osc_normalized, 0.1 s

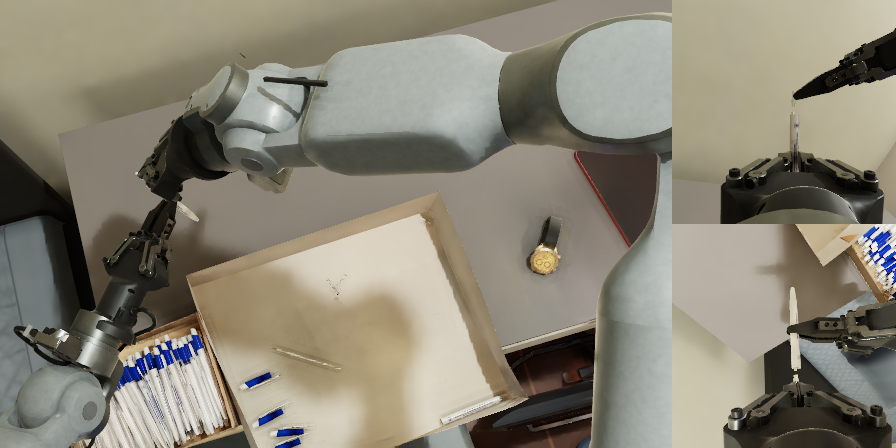R 540 98 274, 29 50 -82, -80 59 8, 3. L 519 79 213, 76 -65 -4, -55 -67 50, 9. Camera 152 -24 1248, 25 -8 -96, -32 -95 0

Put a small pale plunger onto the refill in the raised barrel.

[0.000, 0.000, 0.000, 0.002, 0.003, -0.003, 1.00, 0.000, 0.000, 0.000, 0.000, 0.000, 0.000, 1.00]
